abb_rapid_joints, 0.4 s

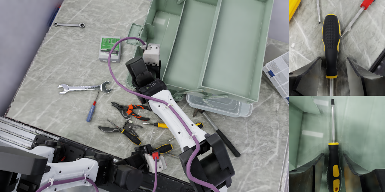R joints 49 134 100 -21 27 24, 410 67 26, 69 9 -72, 23 -97 10, 32. L joints -82 96 28 31 -25 -17, 111 -46 19, 52 -66 -54, -79 -61 0, 44. Camera 160 16 763, 20 6 -98, 33 -95 1
T_ROB_R: MoveAbsJ [49.0,134.3,100.2,-20.6,27.4,24.3], vmax, fine, tool0;
T_ROB_R: g_MoveTo 32.0;
T_ROB_L: MoveAbsJ [-81.8,96.0,28.3,30.6,-24.8,-17.1], vmax, fine, tool0;
T_ROB_L: g_MoveTo 43.7;

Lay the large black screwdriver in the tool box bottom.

T_ROB_R: MoveAbsJ [49.3,131.2,109.2,-32.3,27.6,24.6], vmax, fine, tool0;
T_ROB_R: g_MoveTo 31.8;
T_ROB_L: g_MoveTo 43.9;
